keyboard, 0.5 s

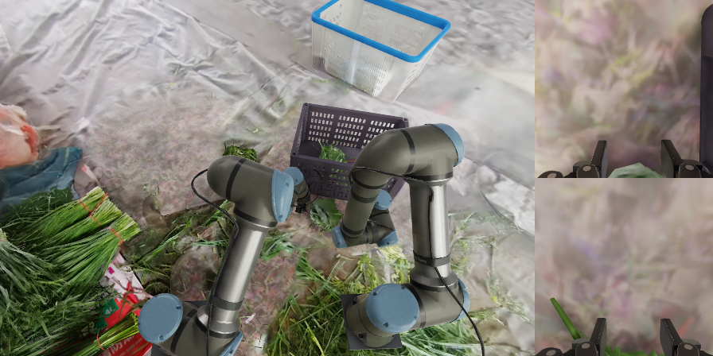R 332 1218 573, -19 97 13, -55 0 -84, 49. L 170 1216 669, 27 95 14, 36 -24 90, 49. Camera 1237, -1 83 56, 100 1 0

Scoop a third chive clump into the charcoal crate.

R> a7 f1 w7 x1 L> d8 r1 s3 x1
